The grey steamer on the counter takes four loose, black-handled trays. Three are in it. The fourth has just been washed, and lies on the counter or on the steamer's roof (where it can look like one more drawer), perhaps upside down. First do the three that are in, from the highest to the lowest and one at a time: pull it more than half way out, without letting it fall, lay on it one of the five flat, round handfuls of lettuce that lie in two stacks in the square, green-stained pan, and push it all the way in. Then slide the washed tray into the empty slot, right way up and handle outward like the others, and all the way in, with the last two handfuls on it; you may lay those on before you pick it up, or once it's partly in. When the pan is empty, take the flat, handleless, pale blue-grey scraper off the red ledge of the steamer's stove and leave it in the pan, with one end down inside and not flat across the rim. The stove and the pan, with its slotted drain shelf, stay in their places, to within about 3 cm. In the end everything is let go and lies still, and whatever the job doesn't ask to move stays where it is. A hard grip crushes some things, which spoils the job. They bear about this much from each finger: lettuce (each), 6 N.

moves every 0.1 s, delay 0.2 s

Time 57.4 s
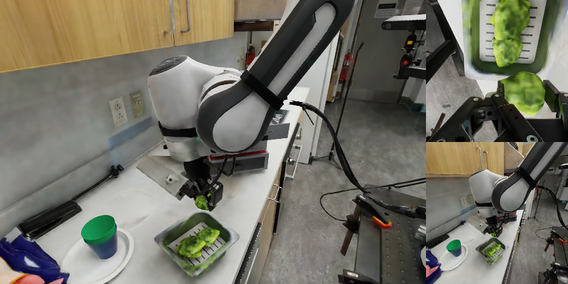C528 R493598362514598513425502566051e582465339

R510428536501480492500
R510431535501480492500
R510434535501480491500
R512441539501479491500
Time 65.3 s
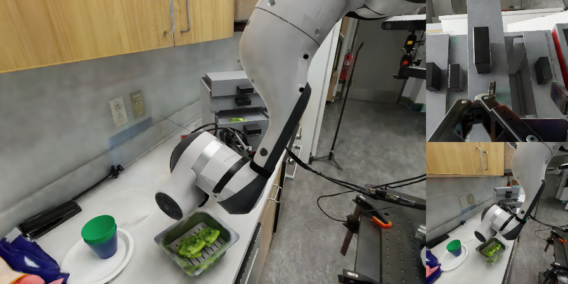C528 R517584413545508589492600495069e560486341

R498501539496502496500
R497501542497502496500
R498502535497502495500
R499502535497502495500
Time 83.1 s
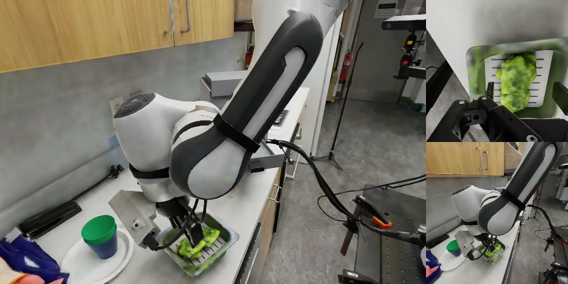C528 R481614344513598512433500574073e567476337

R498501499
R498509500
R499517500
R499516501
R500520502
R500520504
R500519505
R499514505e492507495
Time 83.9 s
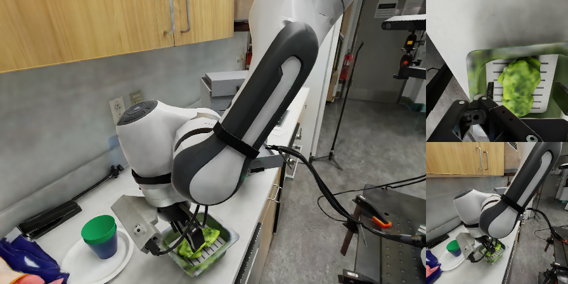C528 R482618344513599510433501574073e566478338

R499512506e493506494
R498511505
R499511502
R499512501
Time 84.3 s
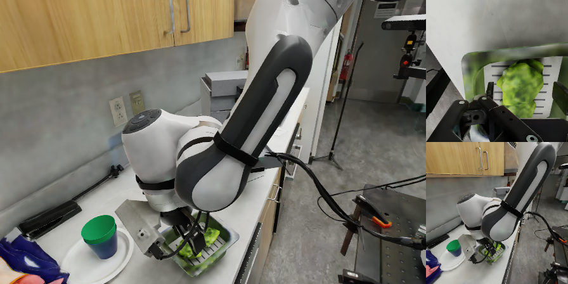C528 R482622345513599510434501575073e565480338

R499513501
R499511501
R498508501
R498505501
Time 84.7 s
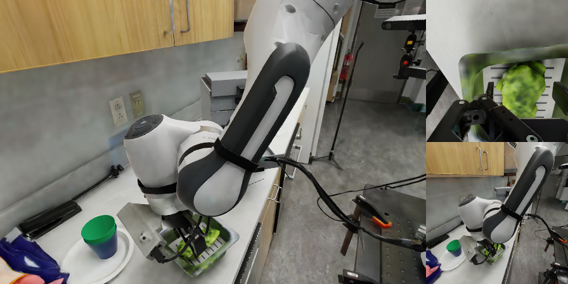C528 R483624345513599510434501575073e564481338

R497503502
R497502502
R497502502
R497502501
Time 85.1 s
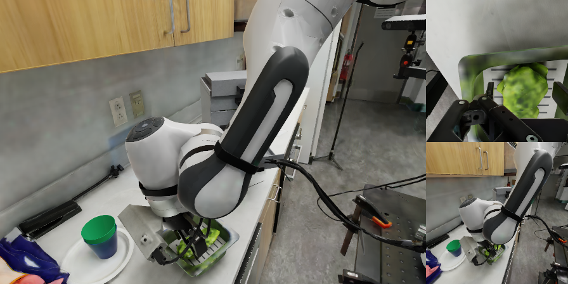C528 R483625345513599510434501575073e563481338

R497502500
R498502500
R499502501
hold
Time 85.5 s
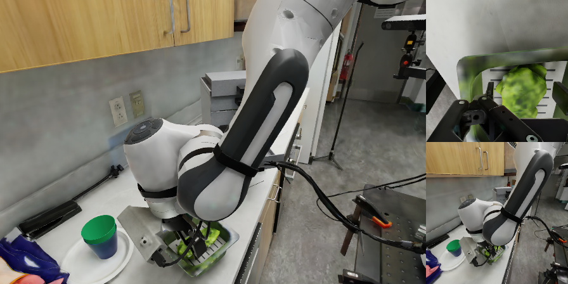C528 R482625345513598511433500574073e563482337

hold
hold
hold
hold
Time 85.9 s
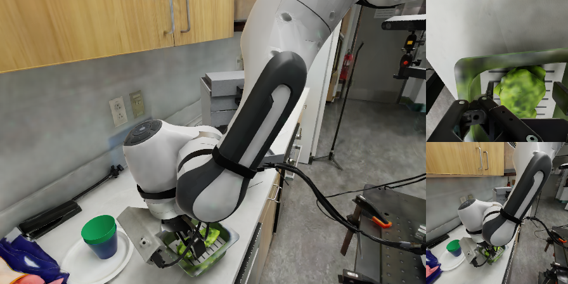C528 R482626345513598512433500574073e562482337

R500499500500499500478
R500499500500499500478
R500499500500499500479
hold
R499485498
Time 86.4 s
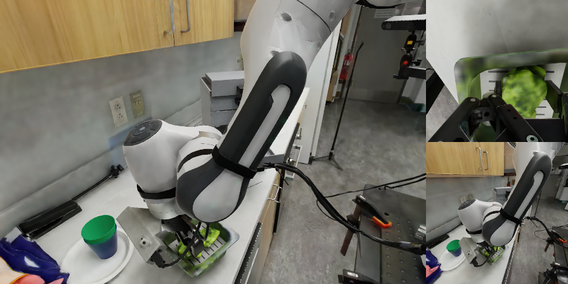C528 R482626345513598512433500574053e562482337

R497472497
R497458496
R499448496e522473489
R505442503e527469490
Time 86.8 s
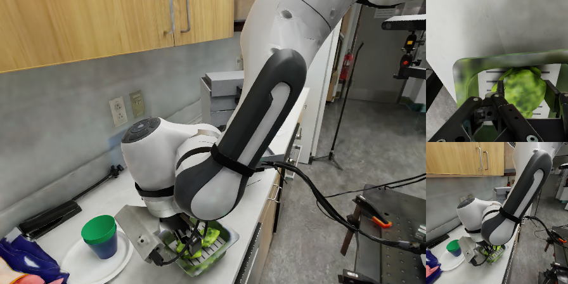C528 R480624346512599512432500573051e563481337

R509441511
R511457511
R512474508
R513489503
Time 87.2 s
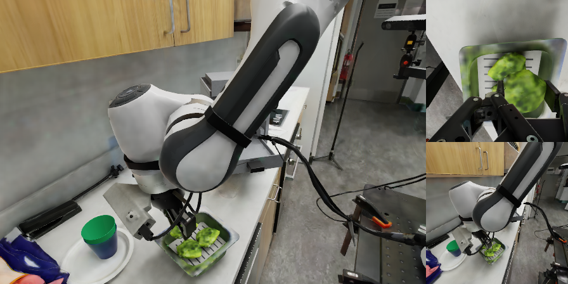C528 R478607347512599512432499573051e568475335

R513498500
R511499500
R507497500
R503495500
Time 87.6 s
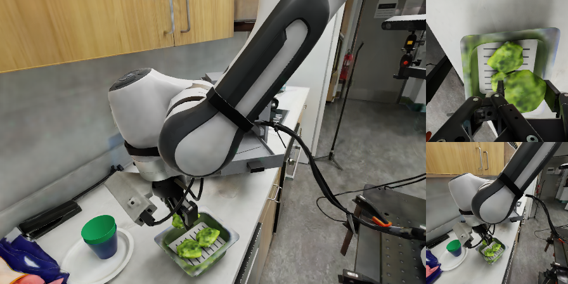C528 R480605348513598512432500573051e571473334

R501495500
R500496500
hold
hold
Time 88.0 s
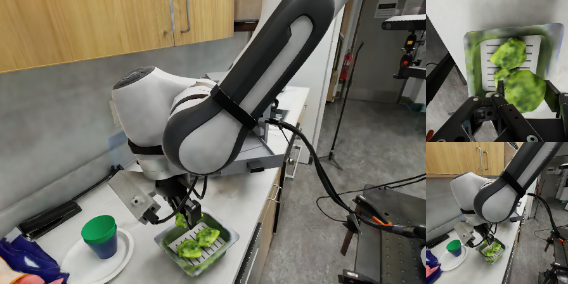C528 R482604348513598512432500574051e572472334

R499502500
R499502500
R499502500
R499502500
R499502500
R499502500
R498502500
R498502500
R504495512500495498500
R509489525500490497500
R514482536501486495500
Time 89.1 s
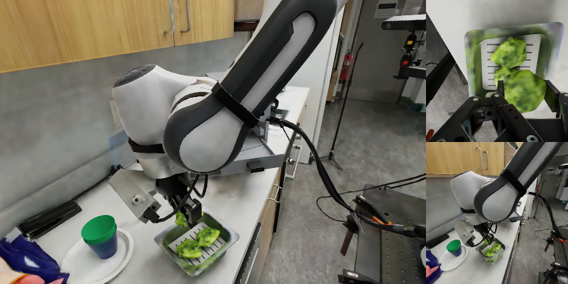C528 R482604348513598512432500573051e572471334

R516476543502485495500
R517471544503484495500
R517470544504483495500
R518471543504482495500
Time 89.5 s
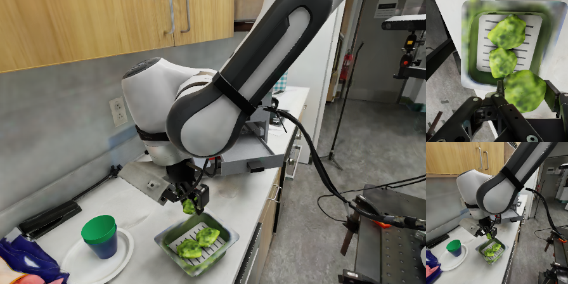C528 R486601357517598512423505564051e574470337

R518472543504482495500
R519473544504482495500
R520475545504481495500
R521476546504481495500
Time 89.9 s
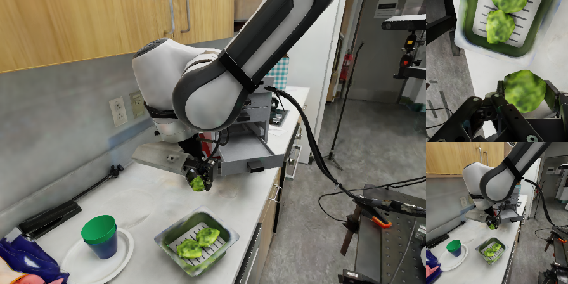C528 R490594370519597515414510550051e578467339

R522478545504482495500
R523481545505482495500
R523484546505482494500
R523486545505482494500
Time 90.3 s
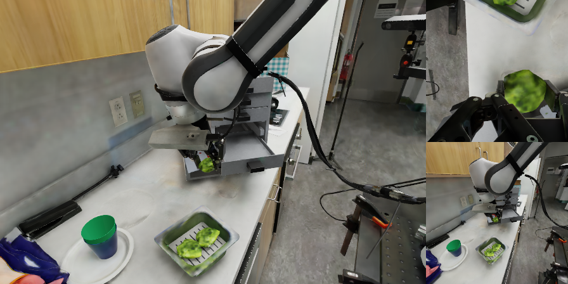C528 R496589383521596519407514534051e582465340

R522489546504482494500
R522492547504482495500
R521494548504482495500
R515495535504486497500
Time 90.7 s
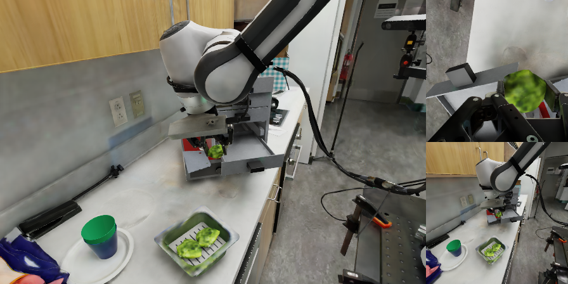C528 R503586398524594525403521515051e585465343

R518500530504487498500
R523505527504487498500
R529509528504487498500
R524506522504490499500
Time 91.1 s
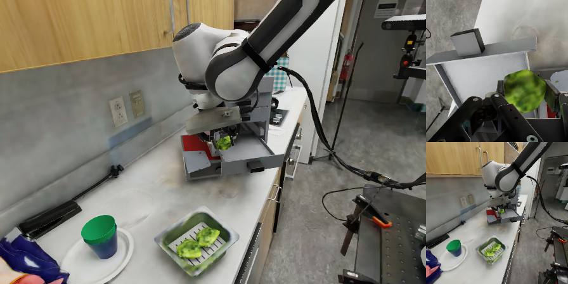C528 R508587407525593528403525504051e586464345

R522509516503492500500
R518510510503494501500
R516512507503494501500
R515511506503495501500
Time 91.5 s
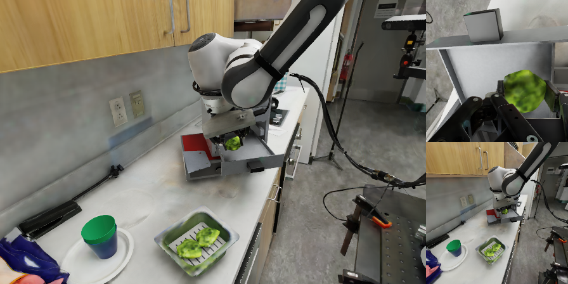C528 R516592414525592530404527497051e587464347

R510506505503496502500
R506505505503497502500
R502505505504497502500
R500505505504497502500
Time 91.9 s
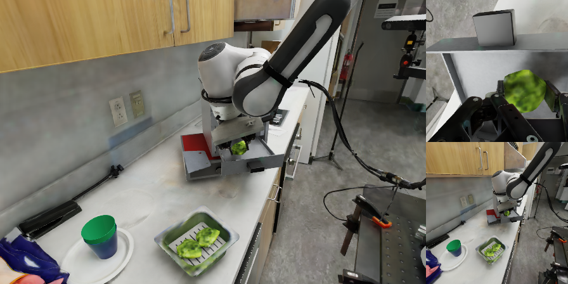C528 R520596414525592530404528495051e588464347

R499506505504498502500
R499508505503499502500
R498509505503499502500
R497510506503499502500
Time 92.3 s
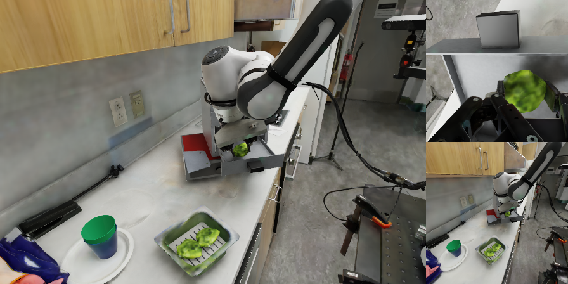C528 R522598415524592531404528493051e588464348

R496508506504499502500
R496505506504499502500
R495503505504500502500
R495502505504500502500
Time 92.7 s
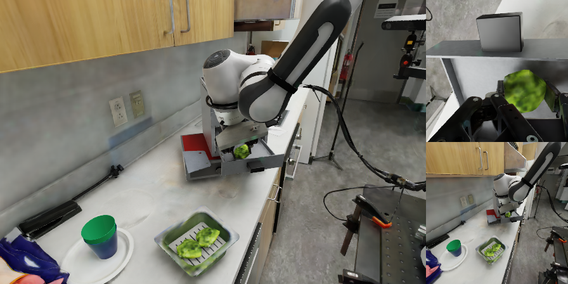C528 R522600415525592531404528492051e588465348

R495501505504500503500
R495501505504500503500
R496502503503500502500
R498502502
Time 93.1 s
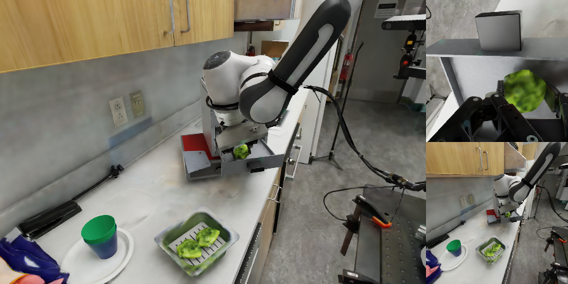C528 R522600415524592532404528492051e587465348

hold
hold
hold
hold
